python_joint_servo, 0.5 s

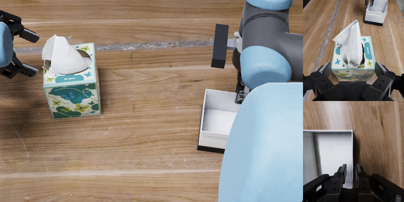R joints -192 -73 110 -127 -90 -90, 552 -226 87, 0 0 -100, 98 -21 0, 19. L joints -179 -65 100 -128 -137 85, 614 211 168, 6 -73 -68, -100 -8 0, 85. Camera 5 -3 879, 56 -3 -83, -5 -100 0
right.servo_j([-3.344, -1.273, 1.921, -2.216, -1.572, -1.564])
right.gripper.move(0.019)
left.servo_j([-3.130, -1.135, 1.739, -2.241, -2.393, 1.475])
left.gripper.move(0.085)

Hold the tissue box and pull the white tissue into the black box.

right.servo_j([-3.252, -1.333, 1.747, -1.965, -1.390, -1.548])
right.gripper.move(0.046)
